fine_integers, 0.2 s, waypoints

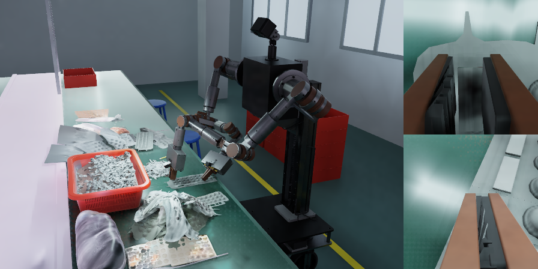R 348 87 25, 77 30 -56, 36 -93 0, 0. L 510 72 52, 19 0 -98, 4 -100 1, 11. Camera 938 1681 876, -32 -88 -34, -94 34 0
34790,8702,2482,-25866,-4832,-13686,0,51014,7196,5208,31189,585,2956,1119

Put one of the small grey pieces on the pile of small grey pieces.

34791,8699,2481,-25878,-4843,-13688,0,52407,1881,7445,30161,568,3384,805
